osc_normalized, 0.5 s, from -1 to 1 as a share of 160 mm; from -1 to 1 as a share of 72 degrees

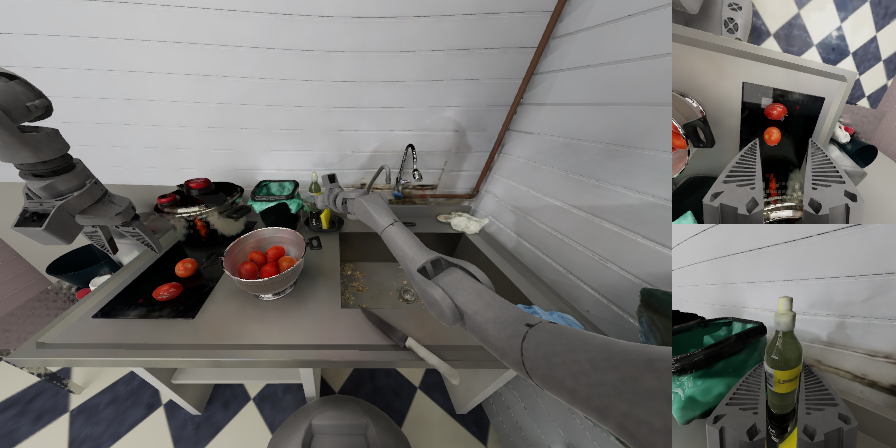R 839 118 155, 82 48 -31, 50 -86 0, 60. L 420 537 192, 25 18 -95, -20 97 13, 84. Base. Camera 48 25 514, 84 -1 -54, 0 -100 1

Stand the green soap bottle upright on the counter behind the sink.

[-0.018, -0.032, 0.510, -0.009, 0.005, -0.007, 0.10, 0.000, 0.000, 0.000, 0.000, 0.000, 0.000, -0.41, 0.000, 0.000, 0.000]
